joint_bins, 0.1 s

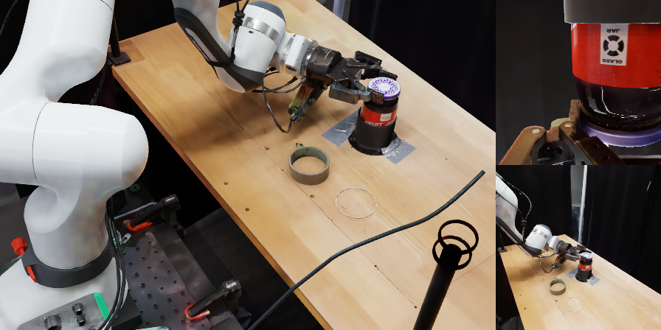R joints 55 58 -30 -94 -70 107 144, 674 100 137, 51 -86 -4, 86 51 1, 66. Camera -93 -676 973, 35 61 -71, 87 -49 1

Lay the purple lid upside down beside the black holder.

128 128 128 128 128 128 128 75
